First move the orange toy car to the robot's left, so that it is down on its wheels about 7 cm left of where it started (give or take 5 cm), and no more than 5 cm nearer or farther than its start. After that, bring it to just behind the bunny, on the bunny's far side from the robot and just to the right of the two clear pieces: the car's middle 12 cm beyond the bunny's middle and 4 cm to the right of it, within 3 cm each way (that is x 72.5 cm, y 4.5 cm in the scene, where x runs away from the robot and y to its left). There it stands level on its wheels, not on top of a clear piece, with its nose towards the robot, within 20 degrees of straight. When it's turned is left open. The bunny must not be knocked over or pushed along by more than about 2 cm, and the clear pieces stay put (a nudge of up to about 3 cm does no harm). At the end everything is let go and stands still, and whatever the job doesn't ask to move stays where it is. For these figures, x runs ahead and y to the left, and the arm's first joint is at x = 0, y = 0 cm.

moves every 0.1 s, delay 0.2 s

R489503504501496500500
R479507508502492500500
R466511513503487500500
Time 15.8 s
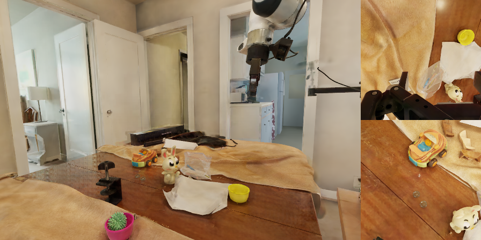C507 R565500414485598488463483409089e638408326

R457514517503484500500
R457514518503485499500
R455514520503484499500
R455514521503483499500
R453514522503483500500
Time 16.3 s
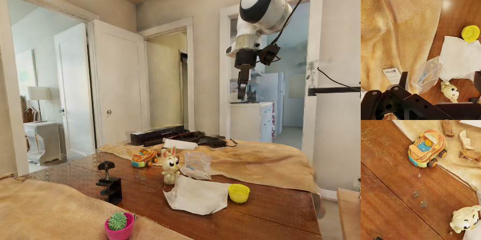C507 R552504418487599490478488403089e630407332

R463511518502486500500
R462512518503486500500
R460513519503485500500
R456514520503484501500
R464511516502487500500
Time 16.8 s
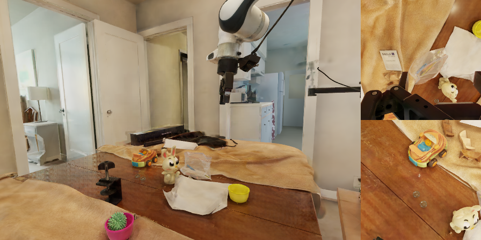C507 R539509423489599492496492400089e617408340

R462513517503486500500
R460514518503485500500
R455515520503483501500
R463513516502487500500
R461515518503486500500
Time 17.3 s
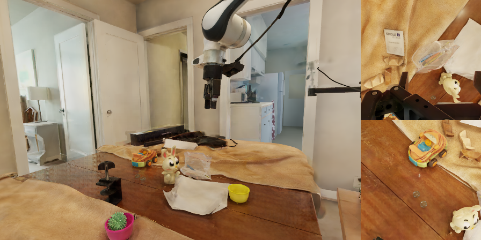C507 R526514428491599494514496401089e605410346

R459516518503485500500
R455517519503483501500
R463514516503487501500
R461516517503487500500
R460517518503485500500
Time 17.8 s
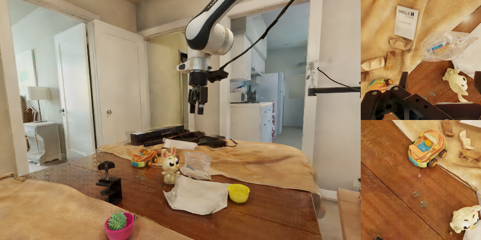C507 R512519433492600497531499405089e593415351

R455518519503483501500
R463515516502487501500
R462517518502486501500
R460519519503485501500
R456520520503483501500
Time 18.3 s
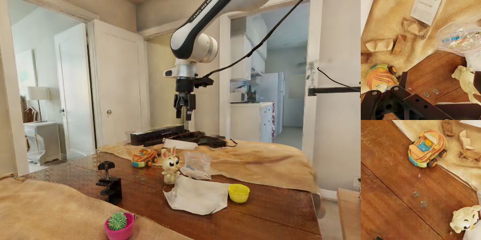C507 R500525437493600500546503411089e583422356

R464518517502487501500
R463520518502487501500
R462521520502485500500
R458523521503483500500
R466519518502487500500
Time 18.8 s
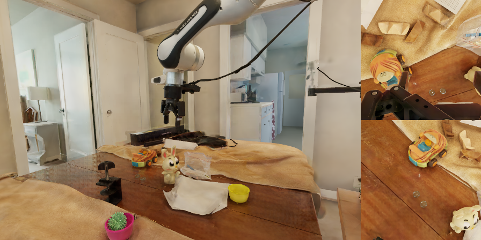C507 R487531442493600503561506421089e574431361

R466522518502486500500
R465523519502485499500
R464524519503484499500
R470521517502486499500
R473521515502488499500
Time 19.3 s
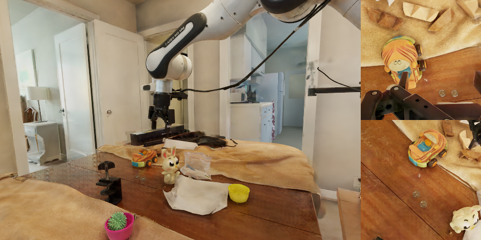C507 R474539447491599505573510433089e566442366

R477519514501490498500
R480516512501492498500
R483514511500493499500
R486513510500494499500
R489511509500495499500
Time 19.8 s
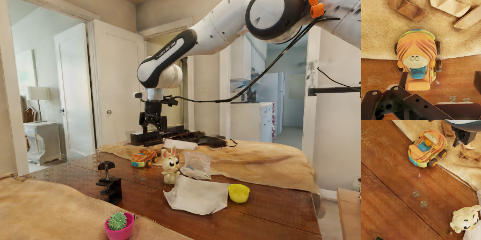C507 R465545450491599507580512441089e561454370

R491509508500495499500
R492508506500496499500
R493508505499496499500
R494508505499496499500
R496507504499496499500
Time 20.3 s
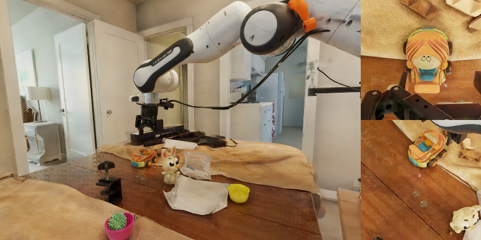C507 R462548452490599508582512444089e558461372

R498506504499497499500
R500504503499497499500
R501503502
R502502501
R502502500
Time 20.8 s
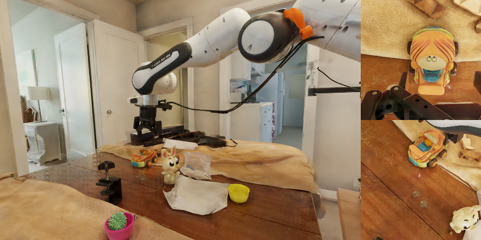C507 R460549453490599508583513446089e558464373

R502502500
hold
hold
hold
hold
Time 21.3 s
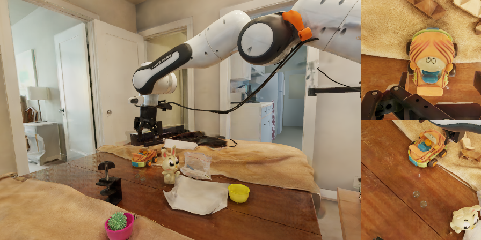C507 R461550453491599507584511447089e558466374

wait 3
R497502501501501500500
R495504502501502501500
R493506503502502501500
R491508503502503502500
R489511505502503502500
R488514507502503502500
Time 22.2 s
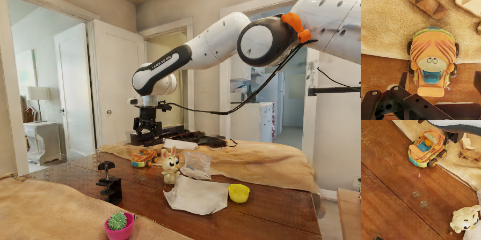C507 R460551453491599507585512448089e557468374

R488518507502503502500
R490520507501503501500
R492521507501503501500
R493520506501503501500
R494518505501503501500
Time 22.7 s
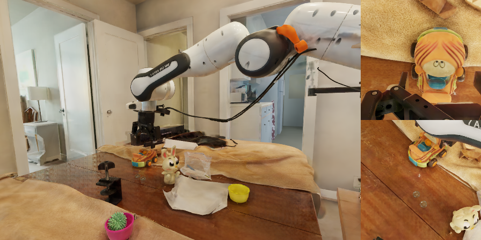C507 R457557455490599508584512448089e556475375

R495516503500503501500
R496514501500503501500
R497513501500503501500
R498511500500503501500
R498510500501503501500
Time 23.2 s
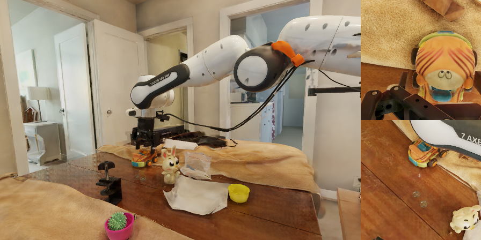C507 R457563456490599508584513448089e556482376

R497507500501503501460
R496504500501503502460
R496502501501503502460
R496502501501503502460
R496502500501503502460
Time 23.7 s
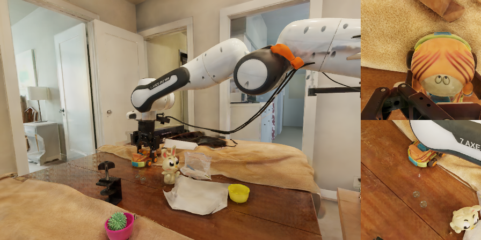C507 R457565455491599508584512448074e556484376

R496502500501503502460
R496502500501502502460
R497502500
R497502499
R498502499
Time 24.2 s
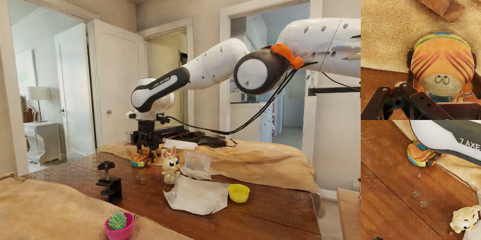C507 R457565456490599508583513446074e556483376

R498502499
R499497498e499489498
R500491497e500481496
R500486494
R500482490
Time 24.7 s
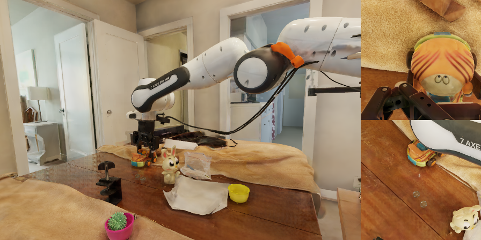C507 R457565456489599509583514446074e556482376

R502483489
R504485490
R505488493
R506491495
R506492496
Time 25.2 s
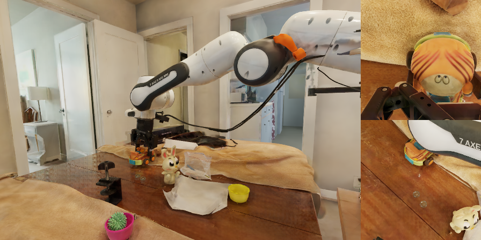C507 R455563454488599509583515446074e556478375

R505493496
R504492497
R503494498
R502496499
R502500499
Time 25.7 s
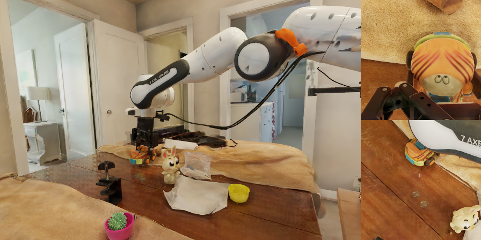C507 R456561453488599509583515446074e556475374

R502502500
R501502501
hold
hold
hold
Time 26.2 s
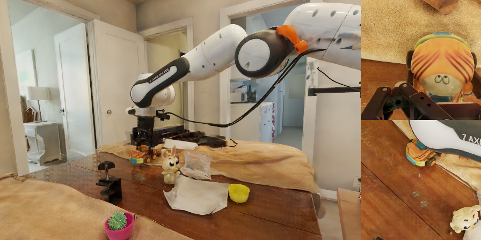C507 R457561453489599509583514446074e556474374

R498500500
R498500500
R498500500
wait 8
R497501497499505500490
R494499493499510500490
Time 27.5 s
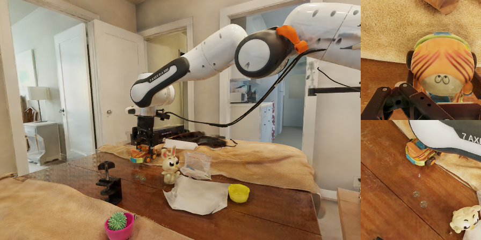C507 R457560453489599509583514446074e556474374

R491498488499516501490
R488497484499520501490
R488498481498523501490
R488499481498524501490
R489500482498524501490
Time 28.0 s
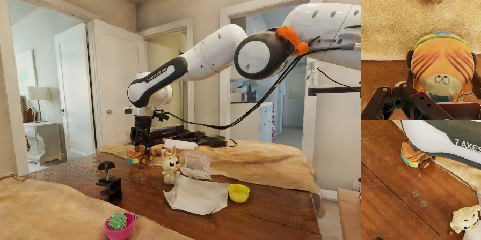C507 R453560449490599509571513431074e554474372

R490502483498524501490
R490505484498524502490
R491507486498523502490
R494507490499518501490
R497509496500511501490
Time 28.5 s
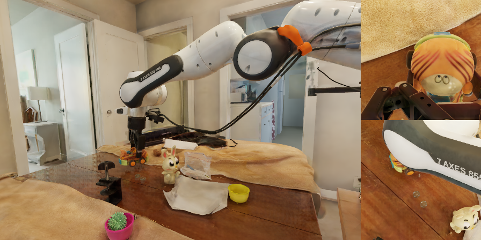C507 R449561441490599508547512413074e552475369

R499510501501506500490
R500510503501503501490
R500508504
R499508504
R498509504
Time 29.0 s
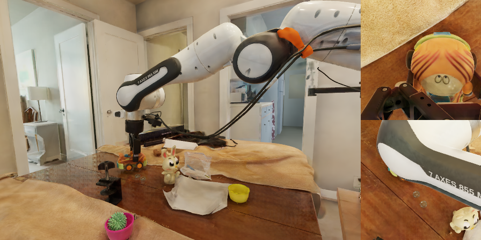C507 R449564439492599508539511409074e551476367

R498510504
R498508504
R498505504
R498504505
R498504505
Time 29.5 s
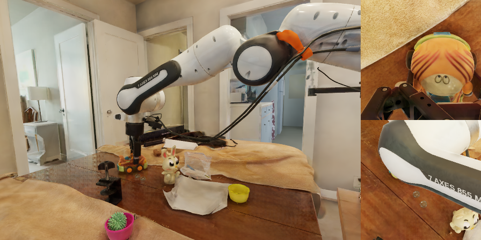C507 R449566439492599508539511409074e551477367

R498504505
R498504505
R499504504
R500504504
R501503503
R501503503
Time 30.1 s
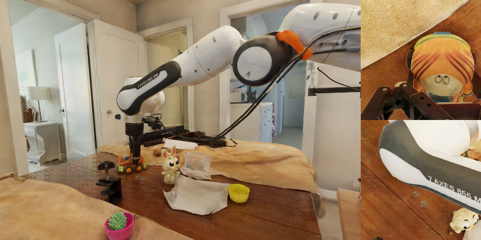C507 R448566439491599509538512408074e551477367

R501503503
R501503503
R501503503
R501503503
R501503503
R501503503
R501503503
R504496501500503500490
R506489500500506500490
R512484496500512499490
R518478492500517499490
R523474485499522498490
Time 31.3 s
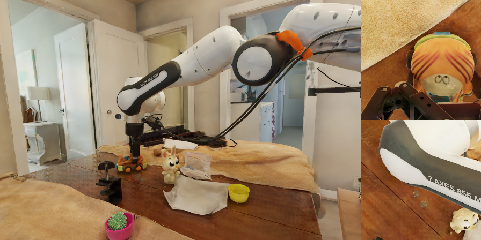C507 R448566440490599510533513407074e551475367

R527471478498525498490
R529471474497526498490
R531472472497527498490
R533478471497527498490
R534482471496528499490
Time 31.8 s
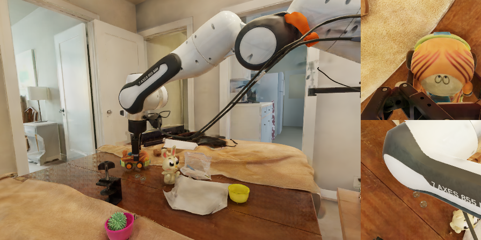C507 R453561439493599515504515401074e551466362

R533486471496528499490
R533487471496528499490
R532488471497527499490
R531488471497527499490
R529492471497526499490
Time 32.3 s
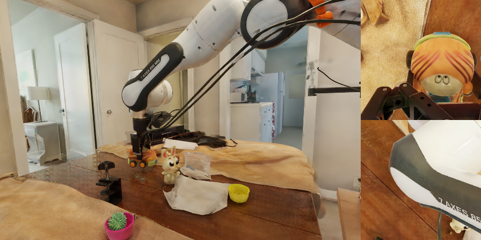C507 R461560435498599516469515406074e551457355

R527496472496523500490
R521495476496516500490
R517498479497512500490
R514498481497509500490
R511498481497508500490
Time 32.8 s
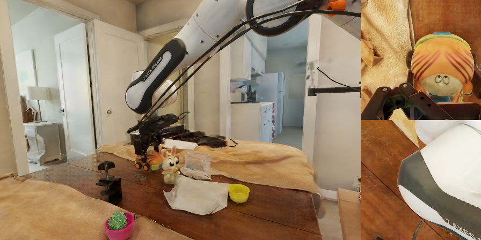C507 R468562431502599516446515417074e552452350

R509496481496505499490
R507495483497503499490
R505496484497502499490
R504498485497501500490
R503499486497500500490
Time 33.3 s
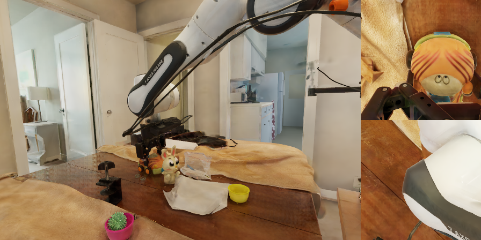C507 R470565430503599516440514421074e551452349

R503498486497500499490
R504498486497500499490
R504498486497500499490
R504498486497500499490
R504498485496500499490
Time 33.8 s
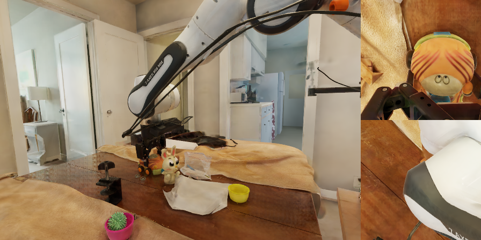C507 R470565430503599516440514421074e551452349

R504498485496500499490
R504498485496500499490
R504498486497500499490
R502498487497500499490
R501498490
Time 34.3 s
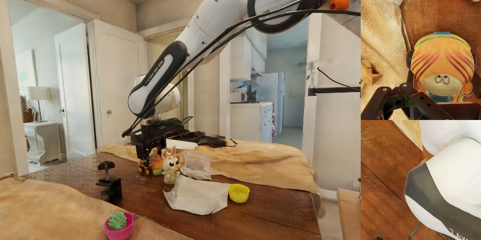C507 R471565429503599515439514422074e552451349

R499498493
R499497500
R500496505
R500496506
R500496506
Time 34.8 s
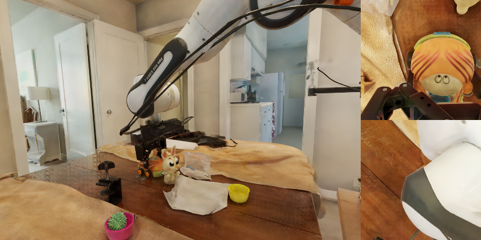C507 R471566424504599512440512421074e552450348

R500497506
R501498506
R500499505
R500500503
hold
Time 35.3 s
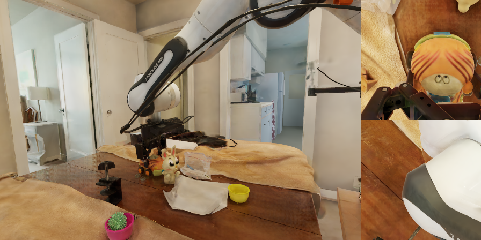C507 R471565426503599512439512422074e552450348

hold
hold
hold
hold
hold
hold
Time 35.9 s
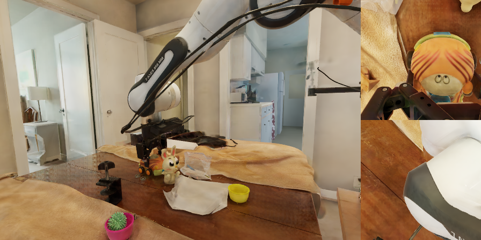C507 R471565426504599513439512421074e552450348

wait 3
R499503500
R499504500
R499504500500500500515
R500504501500500500515
R500504502500500500515
R500504502500500500509
R500504501
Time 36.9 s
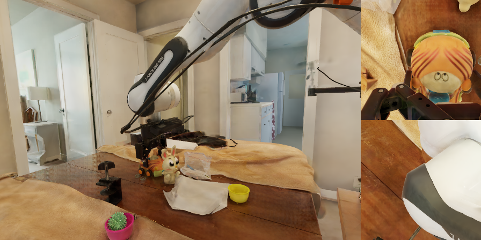C507 R471565426503599513440512421089e552450348

R499504501
R499503501
R499502501
hold
hold
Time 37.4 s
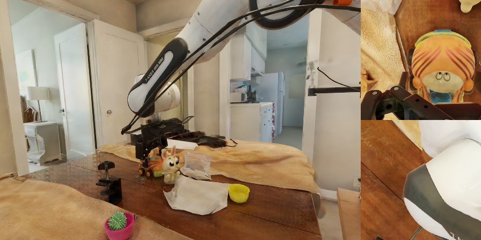C507 R471566426504599512440512421089e552450349

hold
R499496500
R499491499
R500482497
R501473496
R504461493
R508451491
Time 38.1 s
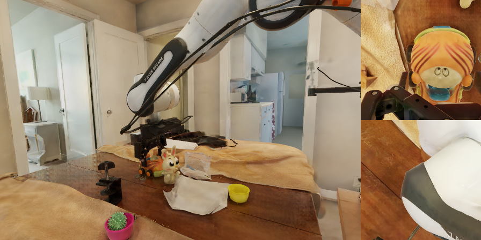C507 R469564426502599513440512421089e553449348

R512445488
R516444485
R517459486499502498500
R517476486499502497500
R517490488499502497500
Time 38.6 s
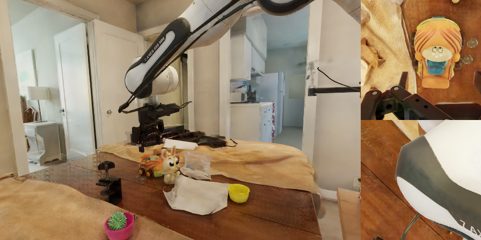C507 R468547426501599514441511420089e556444347

R515497490500502497500
R514499491500502497500
R513497492500502498500
R510495493
R507494494
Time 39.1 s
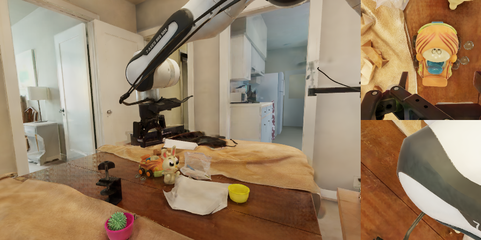C507 R471546424503599513441512420089e557441346

R504495496
R502498498
hold
R500501501
R499502502
